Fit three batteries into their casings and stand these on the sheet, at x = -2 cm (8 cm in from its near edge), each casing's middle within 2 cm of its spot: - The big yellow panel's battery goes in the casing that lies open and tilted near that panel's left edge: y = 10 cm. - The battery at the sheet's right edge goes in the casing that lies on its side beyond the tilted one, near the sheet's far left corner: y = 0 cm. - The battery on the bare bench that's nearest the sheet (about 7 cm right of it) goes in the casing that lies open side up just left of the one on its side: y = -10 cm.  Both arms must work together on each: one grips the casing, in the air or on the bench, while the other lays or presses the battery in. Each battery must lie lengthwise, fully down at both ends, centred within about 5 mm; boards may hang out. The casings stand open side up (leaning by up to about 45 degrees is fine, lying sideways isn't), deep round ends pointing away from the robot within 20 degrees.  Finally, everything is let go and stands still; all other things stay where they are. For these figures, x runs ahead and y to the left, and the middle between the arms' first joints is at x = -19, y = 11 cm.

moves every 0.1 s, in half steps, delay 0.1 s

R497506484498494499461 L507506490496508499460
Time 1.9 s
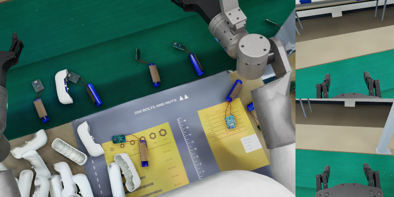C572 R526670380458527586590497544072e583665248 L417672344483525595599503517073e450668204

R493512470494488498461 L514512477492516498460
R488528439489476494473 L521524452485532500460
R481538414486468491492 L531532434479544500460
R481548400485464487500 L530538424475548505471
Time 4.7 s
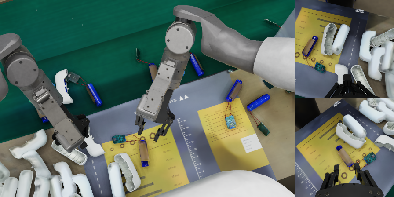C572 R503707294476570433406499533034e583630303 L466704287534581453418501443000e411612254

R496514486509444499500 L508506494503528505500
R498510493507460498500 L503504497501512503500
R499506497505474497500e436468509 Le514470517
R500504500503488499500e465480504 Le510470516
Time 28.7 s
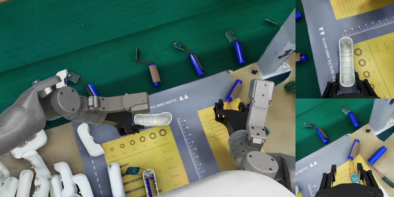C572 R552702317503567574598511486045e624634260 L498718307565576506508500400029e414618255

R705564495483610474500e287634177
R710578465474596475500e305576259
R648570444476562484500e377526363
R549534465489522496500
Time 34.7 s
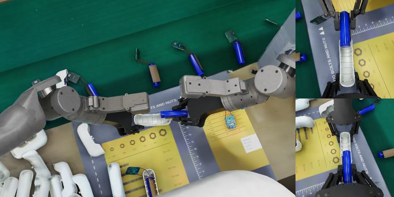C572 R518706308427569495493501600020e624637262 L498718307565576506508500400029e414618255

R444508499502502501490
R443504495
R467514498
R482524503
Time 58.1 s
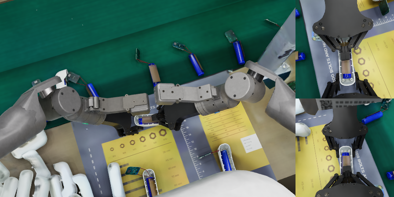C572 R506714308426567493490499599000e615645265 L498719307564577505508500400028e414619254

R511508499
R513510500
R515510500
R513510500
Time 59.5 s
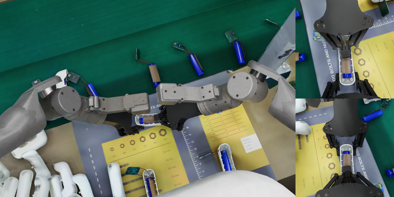C572 R508712308428569493491500600000e616644266 L498719307564577505508500400039e413618254

R487468502501500498500 L452462493
R485484502502500486540 L432452495
R483492501503500478540 L427452494
R480496498502498473533 L418456493
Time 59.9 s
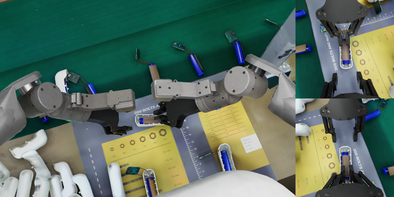C572 R507710308435576494492501600028e615644269 L487709306565576505508500400042e407612248

R479498500505498470514 L414460492
R479500500505498472500 L410466493
R480502498503496478500 L408470492e468486448
R483512501502498486500 L443486495e482498465
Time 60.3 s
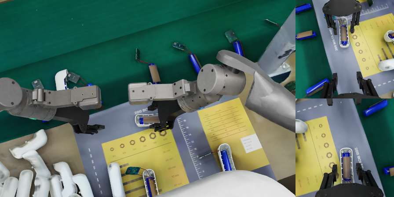C572 R505711308451587495491501600041e609645275 L472702305565576505507500400042e401607242

R487520500503500490500 L481498500
R494528498 L499504496
R494528500 L499504496
R497518501500498500460
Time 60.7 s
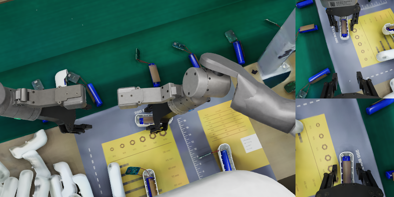C572 R503716308457590496491500600041e604646278 L467701305564576506508500400042e399607238

R497506497498498499460
R497500497499500502471
R498500499499500502473
R499500497500500500473
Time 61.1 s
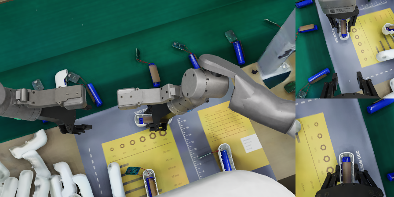C572 R503718308456590496490500600028e604647278 L467701305564576505508500400042e399607238

R500500500500500500473
R504470499
R507442498
R511442493502484501490
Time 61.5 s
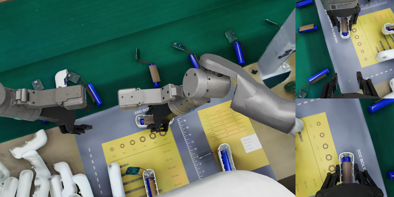C572 R504713307457590495491501600028e605645279 L467701305564577505508500400042e399607238

R515458486501472503490
R524478476502458501490
R529490467502450501490
R532496464503448499490
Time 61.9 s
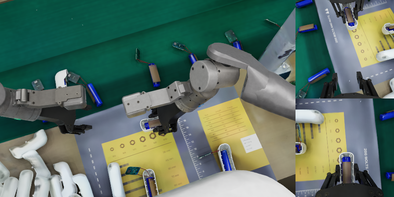C572 R507707302458589485467501594028e609639283 L467701305564577505508500400042e399607238

R532498464503448499490
R530496465502448501490
R530496465502448501490
R530496465502448501490
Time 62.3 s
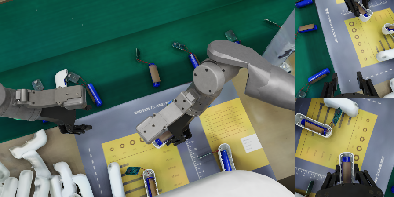C572 R515707292468590469430500571028e610633288 L467701305564577505508500400042e399607238

R528496463500448500490e492466533
R530498463501448498490e488462538
R531496468503446499490
R530496465502446501490
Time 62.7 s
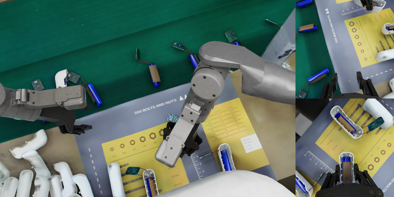C572 R521707285481590460410501544028e608629292 L467701305564577505508500400042e399607238

R527496462502448501490
R525498460500448500490e480476529
R523500459499448502490e475470534
R522516465502456501490
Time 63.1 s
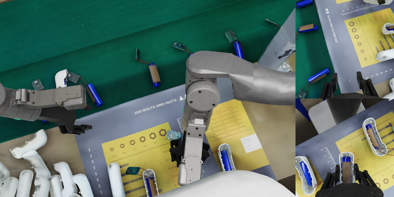C572 R527707276497590456400500507028e604627296 L467701305564577505508500400042e399607238

R517532466502462501490
R511540466500472500490
R508546469498480499490e467496519
R502534480497488501490e471484525
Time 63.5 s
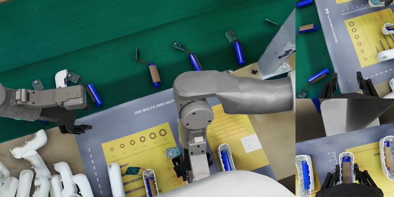C572 R530713270508590457402500482028e600627299 L467701305564577505508500400042e399607238

R504520499
R499508502
Re494494506
Re494494506
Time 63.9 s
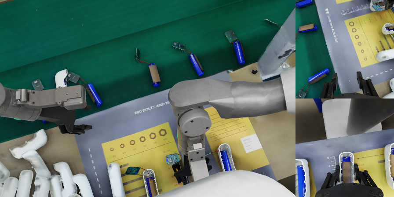C572 R531717268509590457402500479028e597625301 L467701305564577505508500400042e399607238

hold
hold
hold
R497498501500500500514
R497498501500500500512
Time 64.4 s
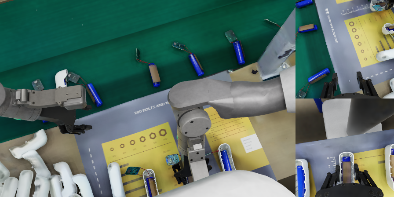C572 R530717268509590457402500478029e596625302 L467701305564577505508500400042e399607238

R499500502500500500510
hold
hold
hold
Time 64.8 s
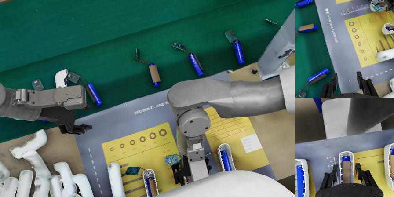C572 R530717268509590457402500478039e596623302 L467701305564577505508500400042e399607238

hold
R500466506
R499432510
R492422527
R490428539e496436526
R487438563e487430529
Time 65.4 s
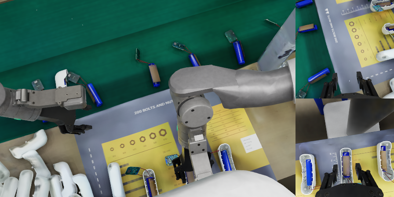C572 R530705271509589456402500479039e597619304 L467701305564577505508500400042e399607238

R486448584
R491472556
R493492521
hold
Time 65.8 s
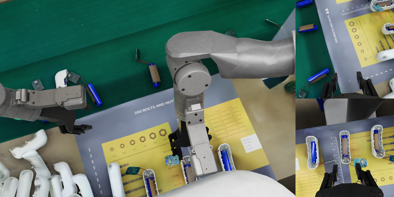C572 R527697282509590457402500479039e596610308 L467701305564577505508500400042e399607238

hold
hold
hold
hold
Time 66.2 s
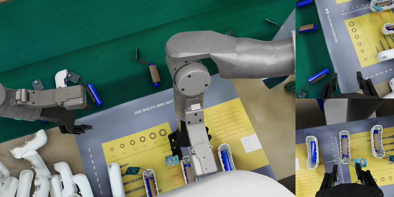C572 R527697282509590457402500479039e596610308 L467701305564577505508500400042e399607238

hold
hold
hold
hold
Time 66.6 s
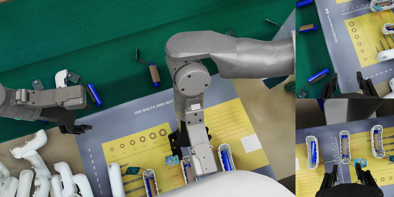C572 R527697282509590457402500478039e595610308 L467701305564577505508500400042e399607238

hold
hold
hold
hold
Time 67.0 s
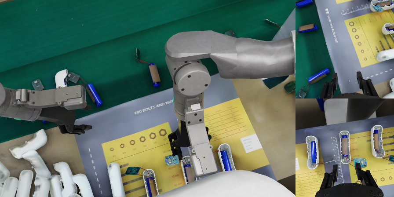C572 R527697282509590457402500478039e595610308 L467701305564577505508500400042e399607238

done
